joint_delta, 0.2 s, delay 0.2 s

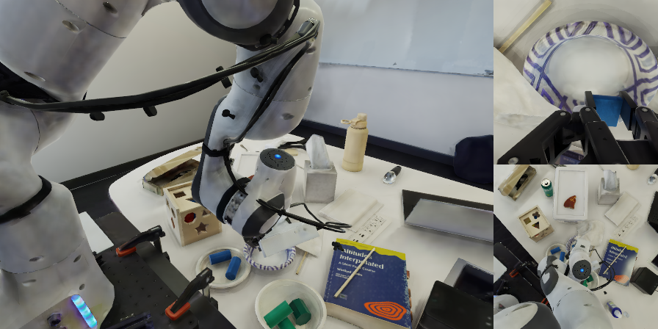R joints -46 47 20 -140 -37 190 -65, 451 -48 68, 22 27 -94, -91 40 -10, 29. Camera -21 -459 622, 63 64 -44, 70 -71 -2

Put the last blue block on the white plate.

R614418412394368471368471
